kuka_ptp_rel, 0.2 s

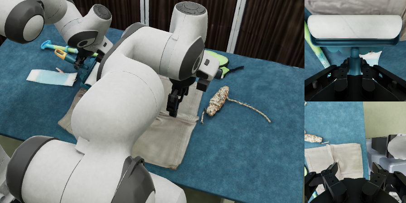R joints -1 -40 1 -155 1 112 45, 319 -250 303, -5 1 -100, -100 2 5, 85. L joints -29 27 22 -124 24 142 12, 538 254 59, -4 42 -90, -100 -8 0, 25. Camera -307 -431 1131, 57 24 -78, 39 -92 0

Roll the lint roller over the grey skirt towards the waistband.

L: PTP_REL {A1 1.68, A2 0.05, A3 0.61, A4 -0.50, A5 0.20, A6 1.11, A7 1.80}
L: GRIP(0.0)
